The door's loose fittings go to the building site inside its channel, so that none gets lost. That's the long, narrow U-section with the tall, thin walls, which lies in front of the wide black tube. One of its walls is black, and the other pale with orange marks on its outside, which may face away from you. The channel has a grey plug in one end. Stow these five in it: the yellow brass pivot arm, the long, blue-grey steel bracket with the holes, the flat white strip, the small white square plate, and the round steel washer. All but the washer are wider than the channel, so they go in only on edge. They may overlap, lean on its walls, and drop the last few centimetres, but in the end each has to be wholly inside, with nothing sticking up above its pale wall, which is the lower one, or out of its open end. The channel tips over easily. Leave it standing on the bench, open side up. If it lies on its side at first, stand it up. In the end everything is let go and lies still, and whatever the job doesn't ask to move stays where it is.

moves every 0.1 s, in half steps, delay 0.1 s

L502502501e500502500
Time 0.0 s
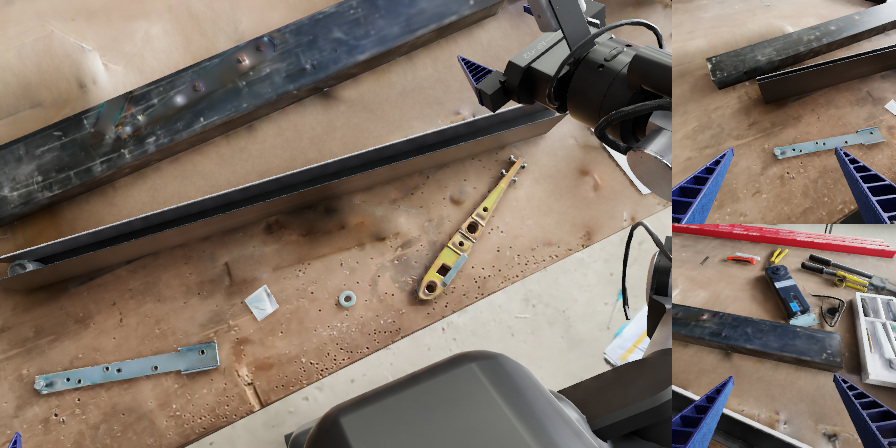C579 R548669341451555568580496560104e610673261 L397676225501560580600501499104e440634121

L503506503502498495500e497510501
L508510508503496488500e497520503
L511516514505496483500e493530506
L518522519506496476500e490540507
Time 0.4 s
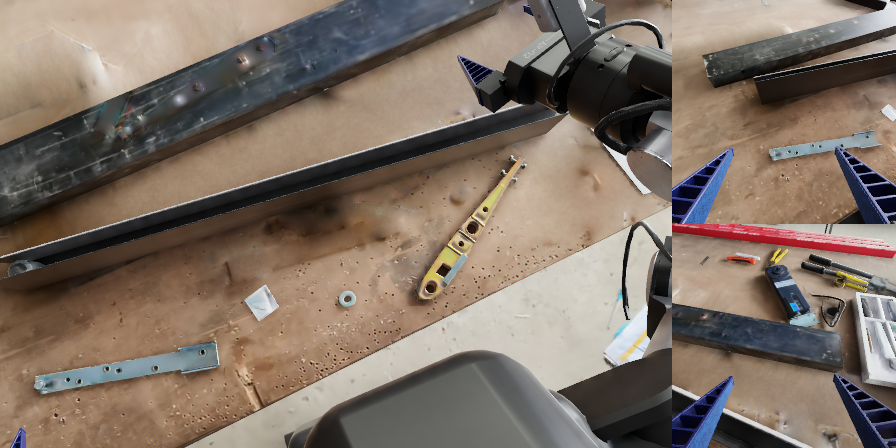C579 R548669341451555568580496560104e610673261 L398678227503558582600493501104e439637122

L524526524507494470500e491550511
L531528534508494468500e489558515
L540532542508496462500e487566520
L552534551508498458500e483570529
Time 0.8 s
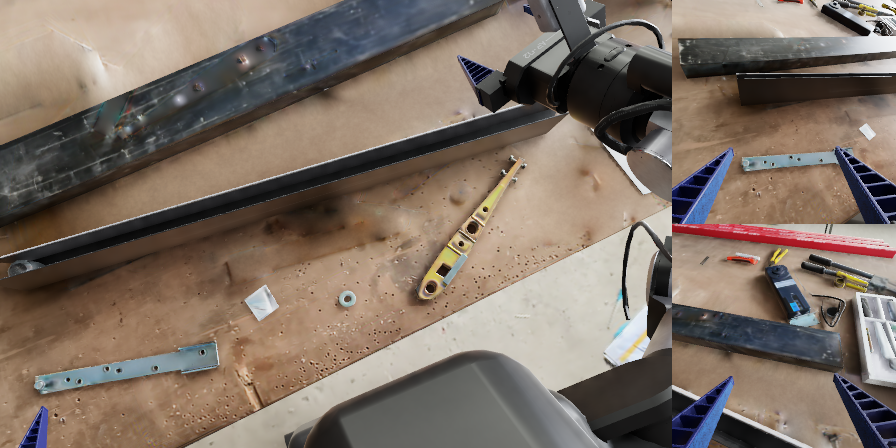C579 R548669341451555568580496560104e610673261 L405684233514552585595468504104e437649125

L560534557505500454500e481574538
L574532566503504453500e480578546
L586528573502508451500e477578556
L598522579499514449500e474578567
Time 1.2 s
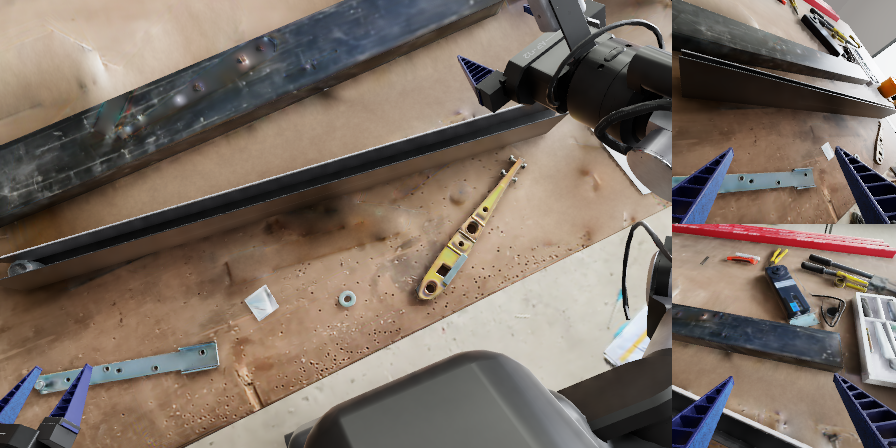C579 R548669341451555568580496560104e610673261 L420691246532542585578437502104e432664135

L611518580494518449500e474576578
L626510580491522452500e476570588
L639502577487528455500e478564598
L649496568485534460500e478556608
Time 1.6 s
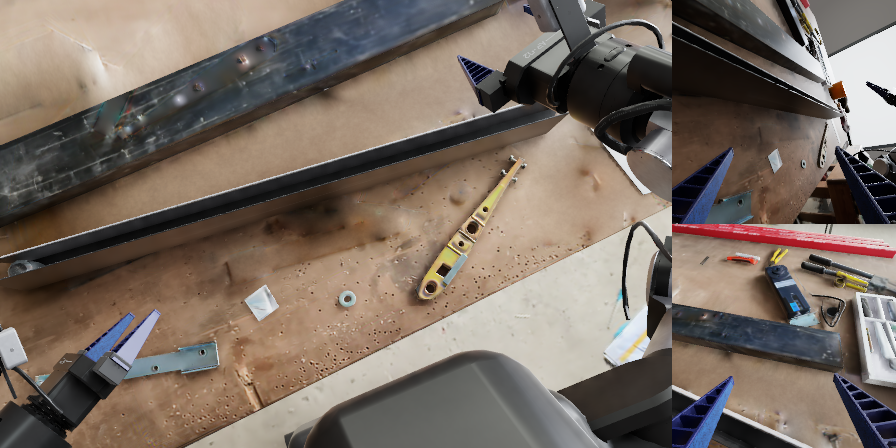C579 R548669341451555568580496560104e610673261 L445694262558532575550413499104e428678152

L656492558480538467500e482546615
L660488543475540473500e485536622
L661488528472542483500e489524624
L659492512471542491500e494512627
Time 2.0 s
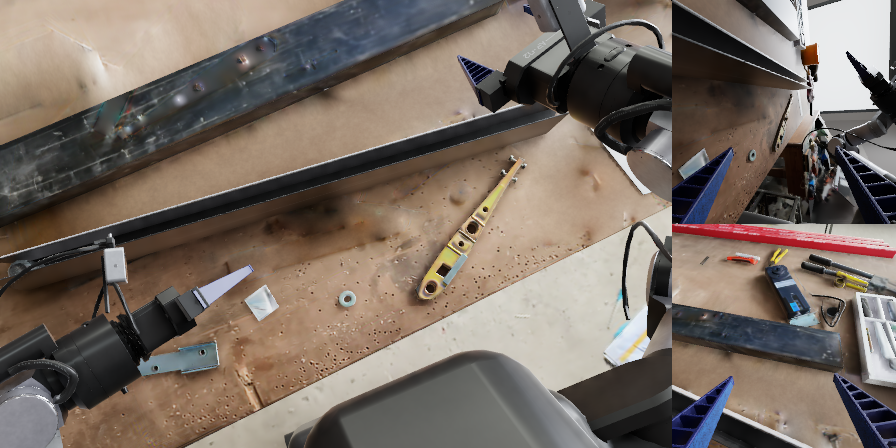C579 R548669341451555568580496560104e610673261 L478693272581530549531405506104e425686177

L651496495469542501500e498500628
L638504480469542510500e502488628
L622514471471540520500e506478623
L603526460472536529500e511468619
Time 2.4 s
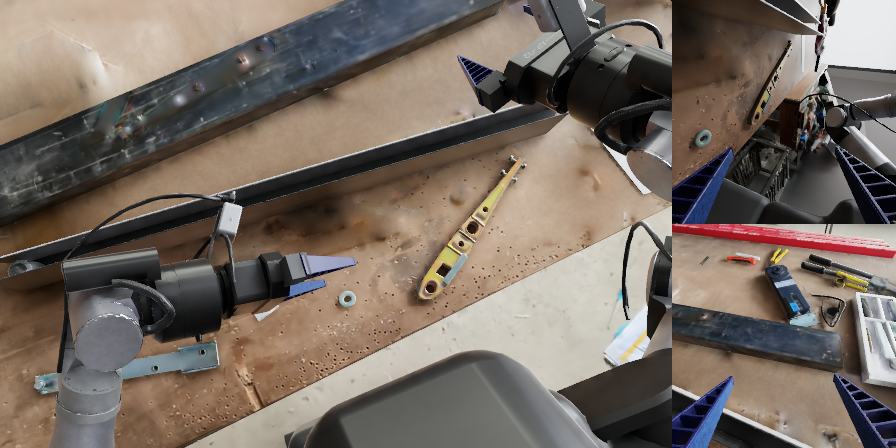C579 R548669341451555568580496560104e610673261 L508694269589544515541411519104e425684202

L582534458475530537500e514458611
L560542459480524544500e520452603
L539548462485520548500e523446596
L518552469488516552500e526442588
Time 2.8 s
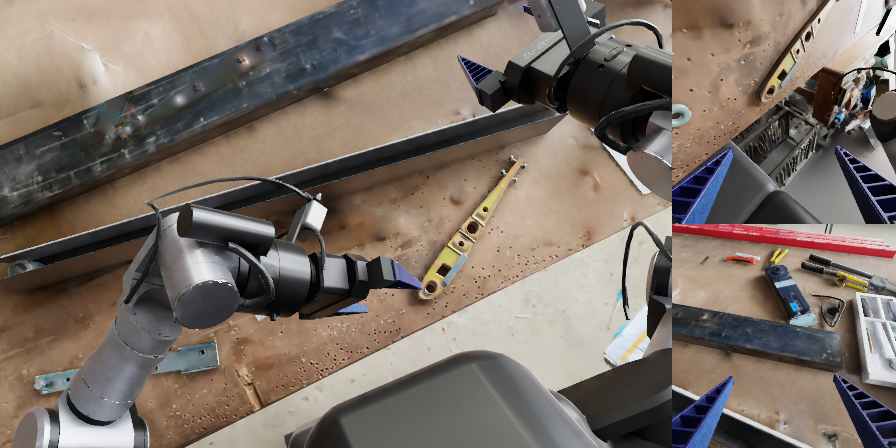C579 R548669341451555568580496560104e610673261 L521703260572569491569432524104e428675224

L499554478492510553500e529440578
L483550488499504552500e527440567
L470546498503502552500e527440558
L463540505505500548500e528442550
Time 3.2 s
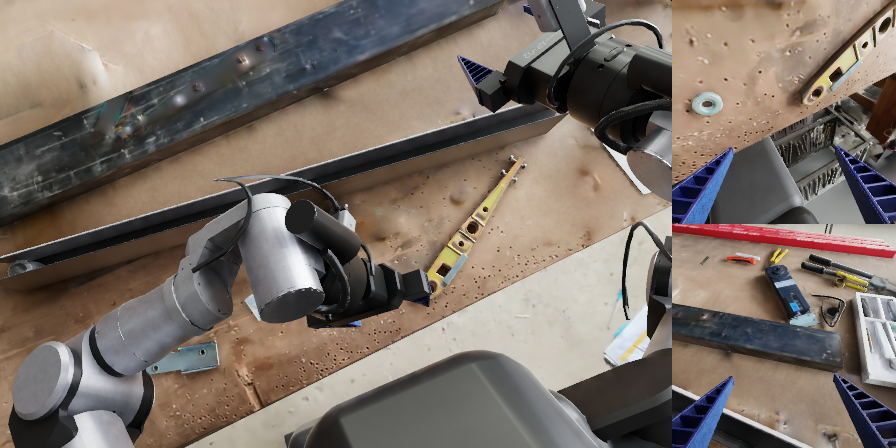C579 R548669341451555568580496560104e610673261 L518714257540591487590464523104e434663238

L459534514509496543500e526446540
L456526520511496540500e525450533
L458518521511496535500e523456528
L462512522511494529500e519462522
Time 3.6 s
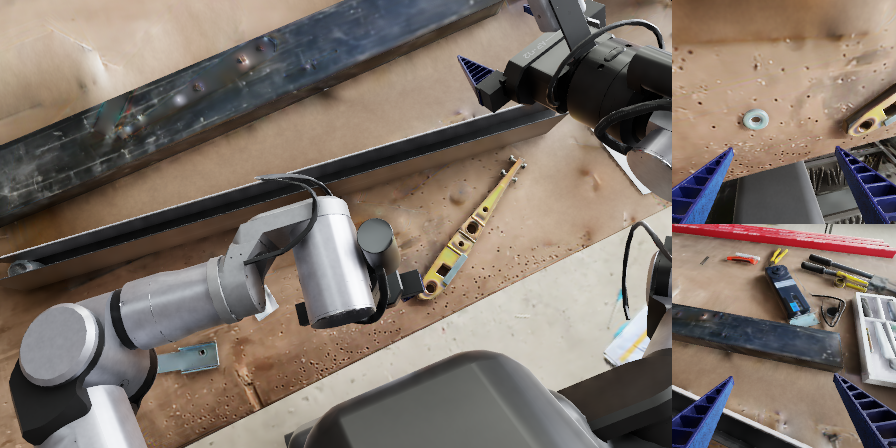C579 R548669341451555568580496560104e610673261 L509719260512599494596490526104e439653246

L468508518510496522500e513470515
L476506515508498517500e511480509
L485502509504498511500e506488505
L494500504e501494503
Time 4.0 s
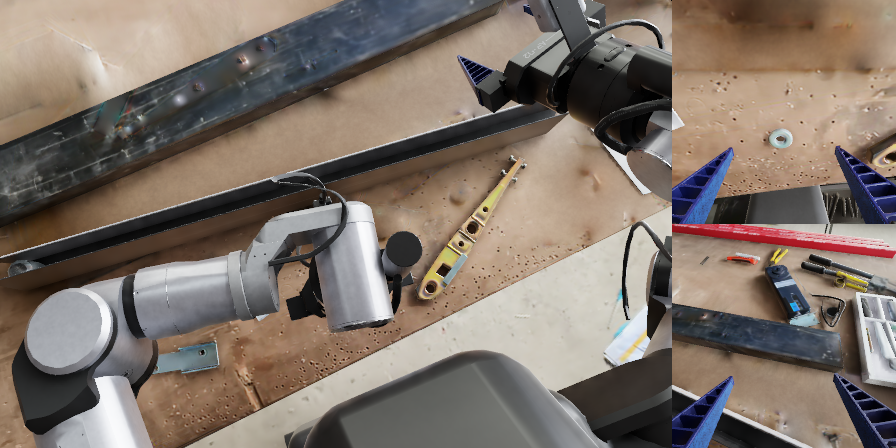C579 R548669341451555568580496560104e610673261 L504720263500600500596500528104e441649248

hold
hold
hold
hold
L501504498500500500460
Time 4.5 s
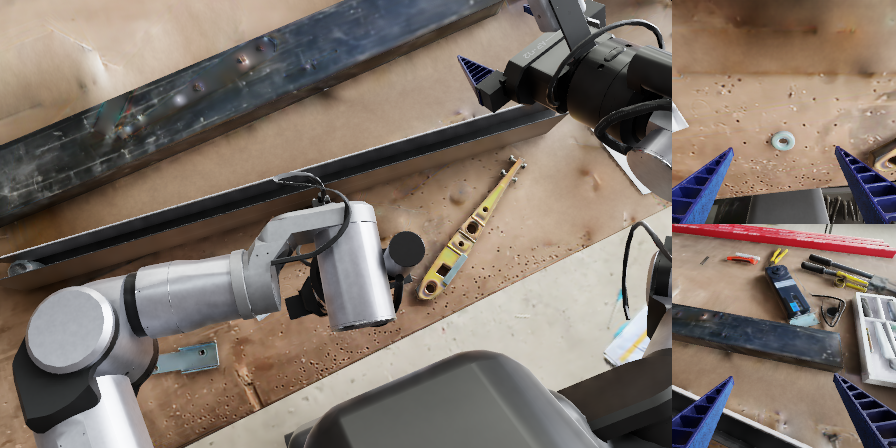C579 R548669341451555568580496560104e610673261 L504720264500600500596500528104e442648249

L501506498500500500460
L501506498501500498460
L501506498501500498470e497486503
L499508497500500500483e498482504
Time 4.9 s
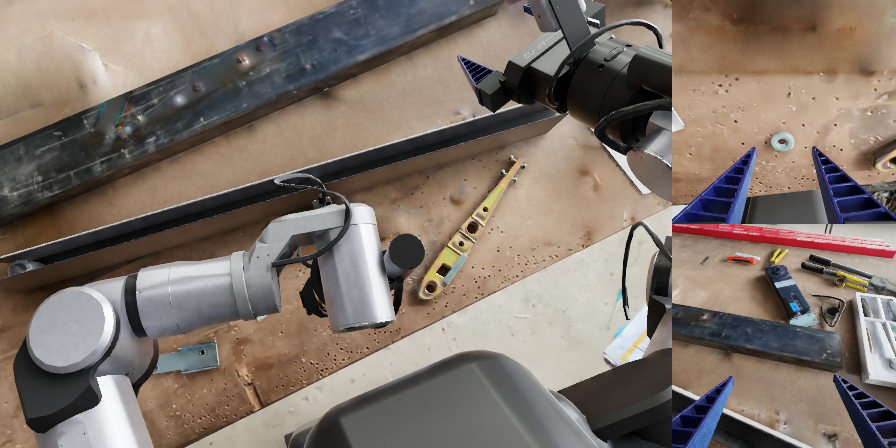C579 R548669341451555568580496560104e610673261 L505722263501600500596499528046e442648249

L496506500501500503495
L498506499
L500506500
L500506500
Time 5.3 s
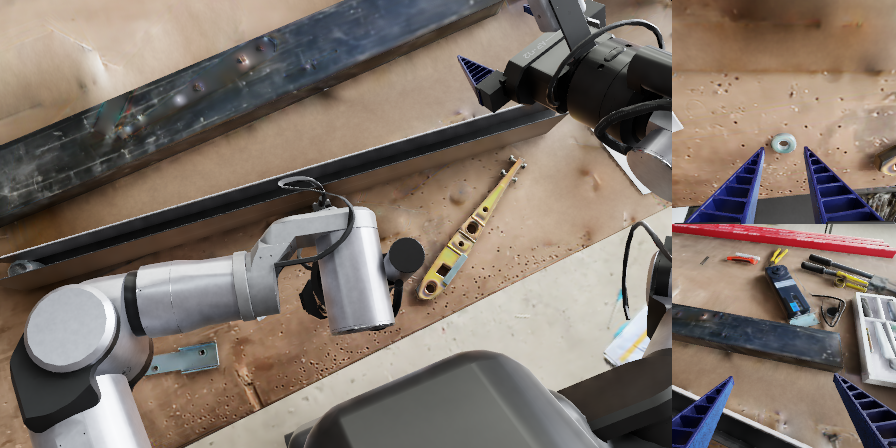C579 R548669341451555568580496560104e610673261 L504723263499600500596500528041e442646249

L500506500
L500506500
L501508498
L501508498
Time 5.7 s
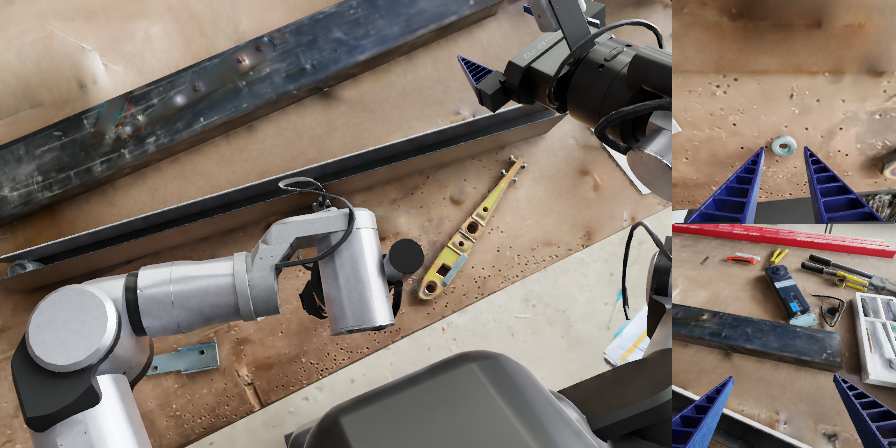C579 R548669341451555568580496560104e610673261 L504724263499600500596500528041e442647249

L500508500
L500508500
L500500500
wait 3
L500500500500500500460
